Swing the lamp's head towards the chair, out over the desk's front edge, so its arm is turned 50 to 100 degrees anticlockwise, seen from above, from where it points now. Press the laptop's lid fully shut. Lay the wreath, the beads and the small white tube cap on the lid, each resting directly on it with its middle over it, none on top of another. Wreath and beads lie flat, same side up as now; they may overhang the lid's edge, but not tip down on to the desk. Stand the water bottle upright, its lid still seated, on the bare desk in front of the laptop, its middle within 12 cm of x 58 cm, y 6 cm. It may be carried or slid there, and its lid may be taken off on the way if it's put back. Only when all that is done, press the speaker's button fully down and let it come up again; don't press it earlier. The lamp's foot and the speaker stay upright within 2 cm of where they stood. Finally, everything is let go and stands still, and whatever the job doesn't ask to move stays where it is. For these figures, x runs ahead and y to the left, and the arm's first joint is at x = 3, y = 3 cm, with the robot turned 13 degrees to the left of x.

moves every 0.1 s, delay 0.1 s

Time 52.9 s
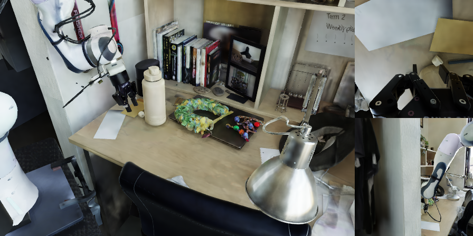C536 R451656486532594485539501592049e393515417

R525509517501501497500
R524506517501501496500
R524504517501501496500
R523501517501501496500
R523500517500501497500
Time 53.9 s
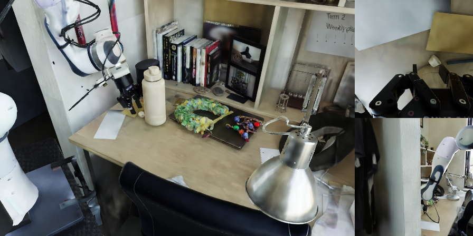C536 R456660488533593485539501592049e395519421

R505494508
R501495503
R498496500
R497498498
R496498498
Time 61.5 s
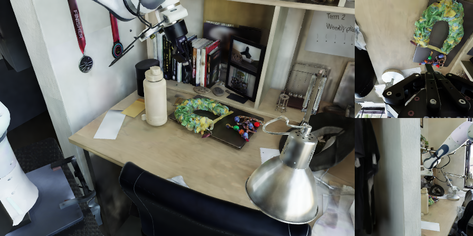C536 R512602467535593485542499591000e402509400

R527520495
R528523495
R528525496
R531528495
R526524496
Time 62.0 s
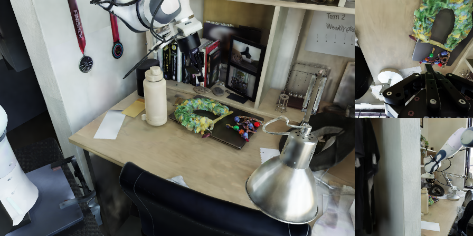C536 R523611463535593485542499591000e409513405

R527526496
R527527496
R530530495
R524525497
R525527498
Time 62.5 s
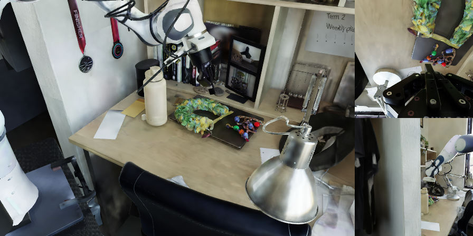C536 R533621458535592485542499591000e416520409

R526529499500497501500
R528533499500497501500
R523528500500497501500
R522531501500497501500
R521534502500497501500
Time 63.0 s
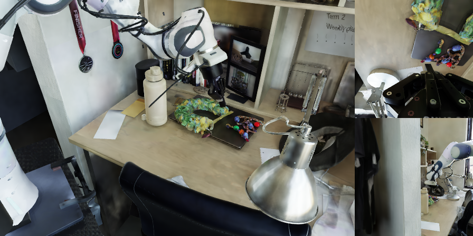C536 R543632455535592484542500591000e424527412

R522538502501497501500
R518532503501497501500
R514536504501497501500
R509537506500497501500
R506538508500497501500
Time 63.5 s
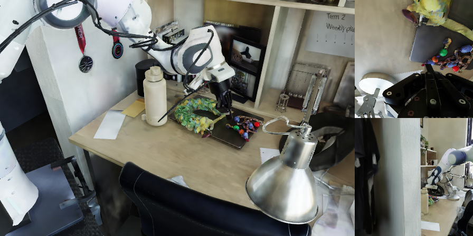C536 R550645452535592484542500591000e430536415

R504534508
R503529509
R502524508
R501519508
R500514508
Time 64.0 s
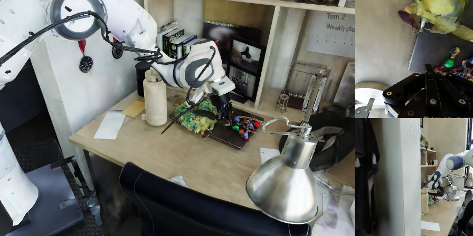C536 R552657452535592484541500591000e434543417

R499511508
R498510509
R498509509
R498509508
R498510508
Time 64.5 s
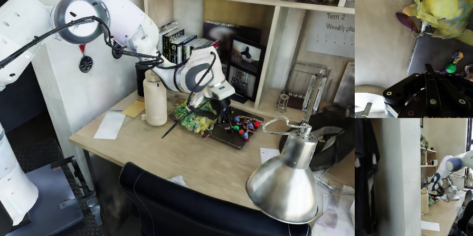C536 R552661452536592484540501592000e435546418

R498510507
R498507508
R498504508
R498502508
R497501508
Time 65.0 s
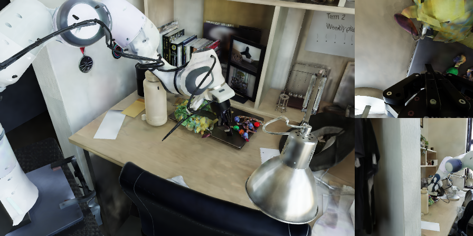C536 R552664452536592484540501592000e436548418

R497501508
R497501506
R498501503
hold
hold
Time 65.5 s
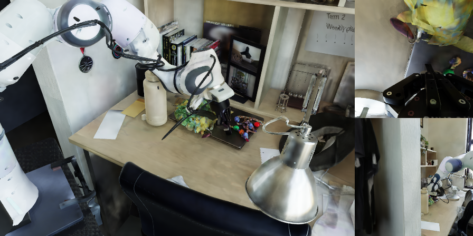C536 R552664454535592485539500592000e436547418

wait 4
R500487500
R500474500
R495451500
R489432499
R477420500
R465416501498500503500
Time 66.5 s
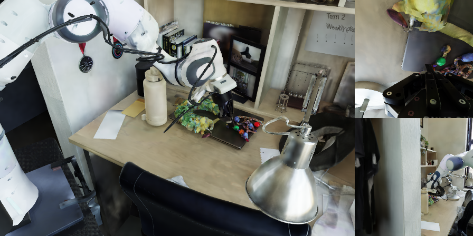C536 R554652456537592487540497592000e434543416

R449422502498499503500
R454447497497499503500
R448453495496499502500
R441457495496500502500
R433454498496501501500
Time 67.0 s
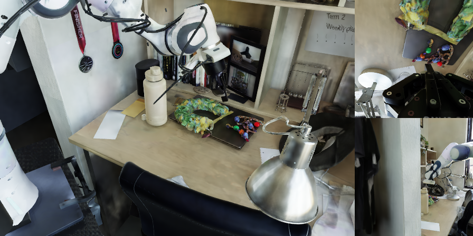C536 R544628462536593488539497592000e423527412

R425450502497501501500
R439463497498502501500
R438464495498502501500
R436465494498502501500
R430461497497502501500
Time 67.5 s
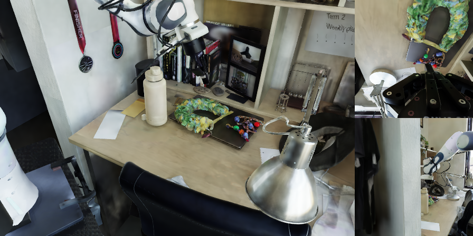C536 R525613467535593488538498592000e410515407

R424456501
R421454502
R428461500
R436468498
R444475496
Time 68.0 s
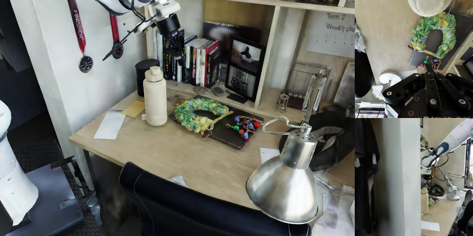C536 R502597474534593487538499592000e399507398

R458484492
R459487494
R457488495
R452487498
R459489496
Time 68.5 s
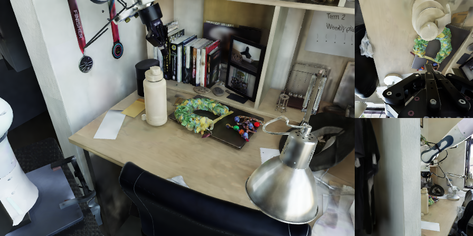C536 R487590477534593487539499592000e393503392

R458491497
R457495497
R452497499
R460498497
R461505497
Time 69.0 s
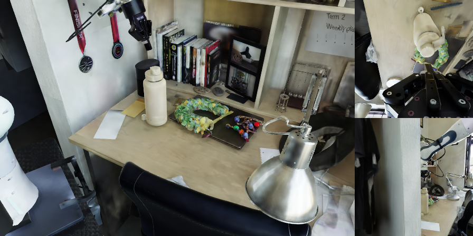C536 R472587482533593487538499592000e389502389

R462512497
R459518499499502498500
R467516496499502498500
R474523495499502497500
R481531495499502496500
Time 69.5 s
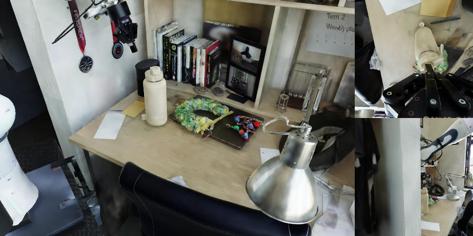C536 R458592486533593486539500592000e387502389

R483540496500502495500
R487535497500501496500
R492540498500501496500
R497543498500502495500
R500548498500502495500
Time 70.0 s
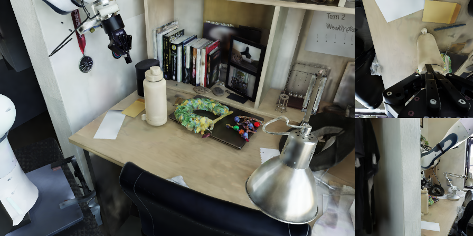C536 R453604486535592484541500591000e387502391

R500541497500502496500
R500542497500502496500
R501542498500502495500
R501547498500501495500
R501539498500501496500
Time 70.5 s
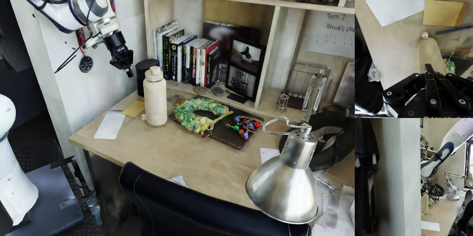C536 R453619487537591483543500590000e389505398

R502541499500501496500
R505542501501502495500
R506543502501502494500
R509547503500503493540
R512548504499504492540
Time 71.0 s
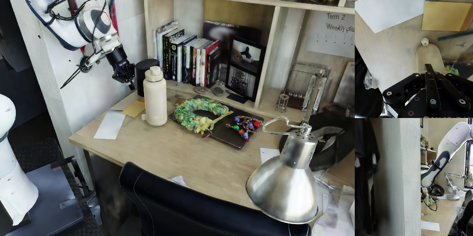C536 R454634488541589481544498590001e391509407

R513539505499504492540
R516536509500504492540
R516531511500503492540
R516528511500503492540
R514524510500502493538
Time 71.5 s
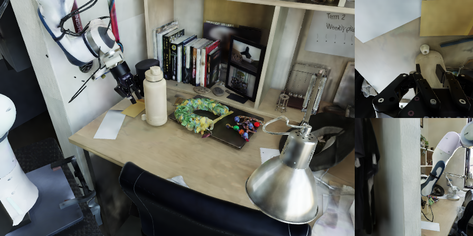C536 R457649489545586478549497587041e394516418

R513520509500501493530
R511516507500501494521
R510513506500501494512
R509510505500500495500
R509509504500500495500
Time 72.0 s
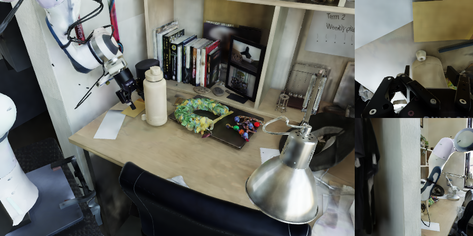C536 R459656491548584476551496586076e396522424

R508508503500500495500
R508508503501500495500
R507506503501500495500
R506504502501500496500
R505501501500499496500
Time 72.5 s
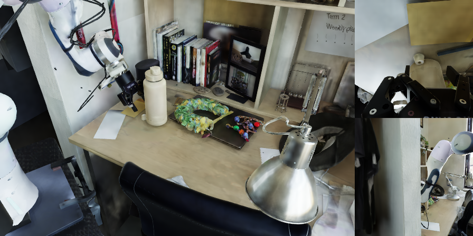C536 R461659492549583475552495585075e396524427

R505500501500499496500
R504499500500499496500
R504499500500499497500
R503499500
hold
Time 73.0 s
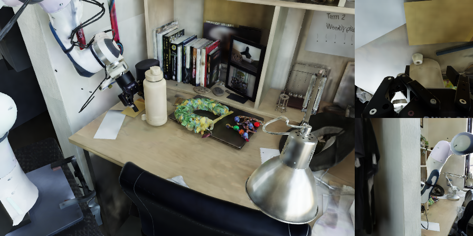C536 R462660493551582475552494585075e396525428

hold
hold
hold
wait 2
R505507495
R511514492
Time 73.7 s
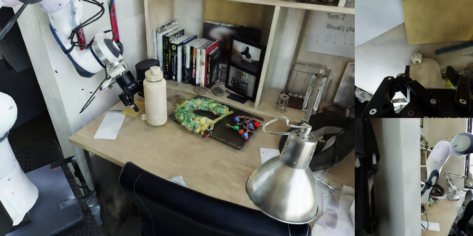C536 R462660493552582475551493586075e395525428

R515516490
R516515488
R515511489
R515506489
R514503486
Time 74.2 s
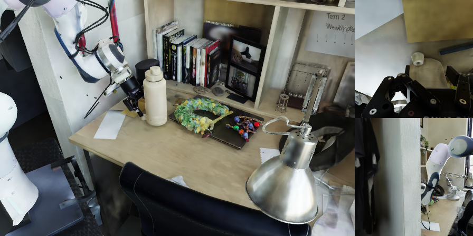C536 R467664490553581475551493586075e397528430

R512501482
R510501477
R508500474501501501500
R508499469
R508497465
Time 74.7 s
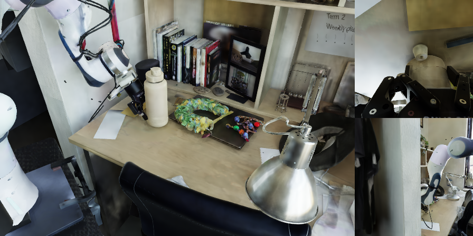C536 R473666485553581476551492586075e399528429

R509495460
R510494456500502502500
R510494454500503502500
R510493453501503502500
R509493454501502502500
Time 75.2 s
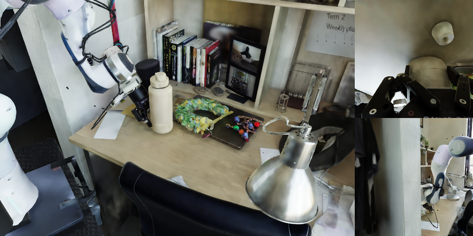C536 R479666474553581475552492585076e401526427

R509493454501502502500
R509493455501502502500
R509493455501502502500
R509493456501502502500
R508493457501502502500
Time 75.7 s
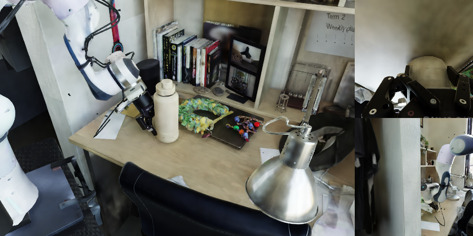C536 R485666459553581474553493584075e403523423

R504493468
R503493471
R503493474
R503493475
R502493478
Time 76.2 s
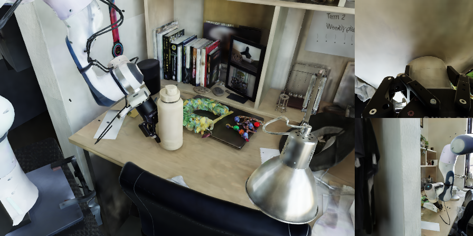C536 R489666449552581473554493584076e405521420

R501493480
R501493482501502501500
R500493483
R501493484
R501493484
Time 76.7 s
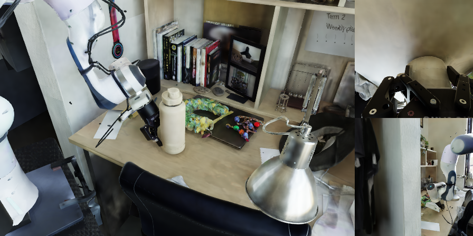C536 R491666444552581473554493584076e406521419

R501493484
R500493485
R499493488
R497493491
R497493492
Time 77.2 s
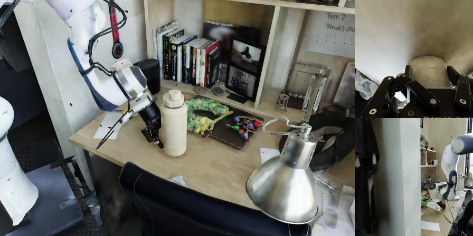C536 R493666442552581473555493583076e407521418

R497493493
R497493493
R497494494
R497495496
R497497499
R498499501
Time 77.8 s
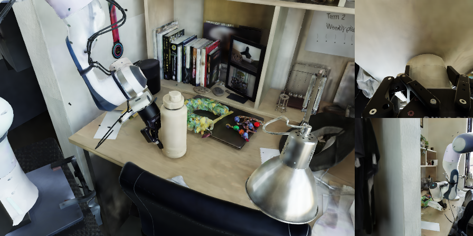C536 R492665439551582473556492583075e407519416

R499501502
R500502502
R501502501
R502501501
R502501500
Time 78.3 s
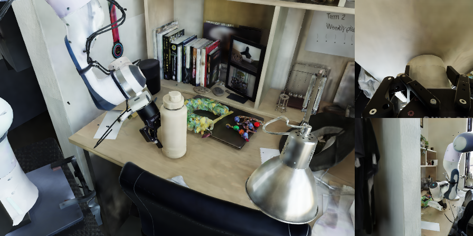C536 R491664440551582474556492583075e407518415

R502501500
R502501500
R502501500
R502501500
R502501500
R502501501
R502501501
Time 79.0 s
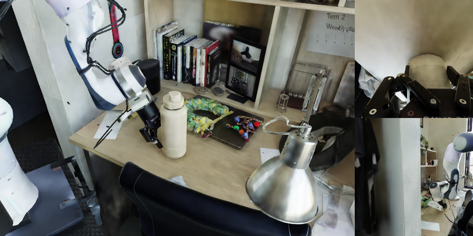C536 R491664440551582473555493583075e407518415

R502501501
R502501501
R502501501
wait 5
R490497507
R481493513
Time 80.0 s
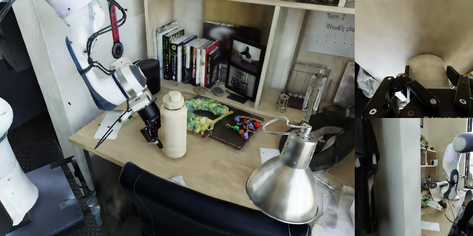C536 R492665440551582473555493583075e407519415

R472490523
R466485530501501501500
R466483529
R467483531504498508478
R469484531507496514478
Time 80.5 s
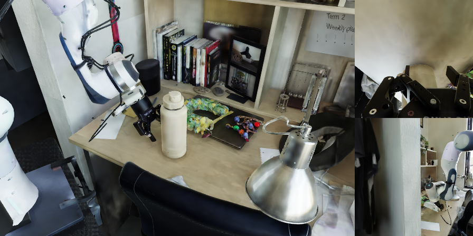C536 R483663450550583474555493583074e404517415

R473485533509495519481
R476486536511494522490
R480488540512493522500
R482489543513493522500
R482491545513493522500
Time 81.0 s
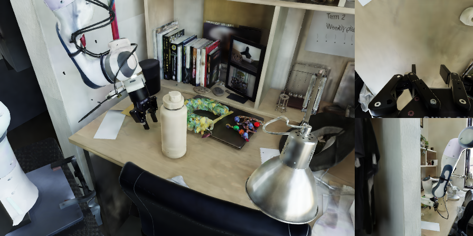C536 R473660464529594484551499586053e405515411

R483492544512493521500
R489494530508495514500
R490498526505496511500
R489502523504497510500
R488504523503498509500
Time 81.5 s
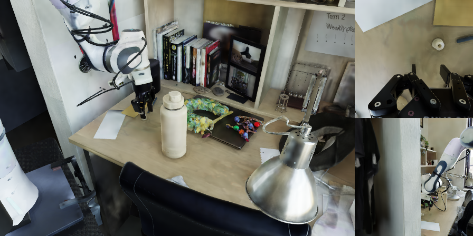C536 R467657477508600498545499589053e410515408

R491505520502498508500
R494505516501499505500
R495505513501500503500
R496505510
R495504509
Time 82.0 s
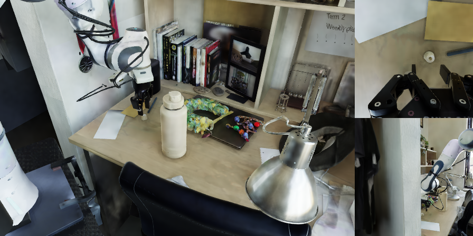C536 R463658484501600500542499591053e412517409

R496504508
R496503509
R496503509
R496503506
R497503504
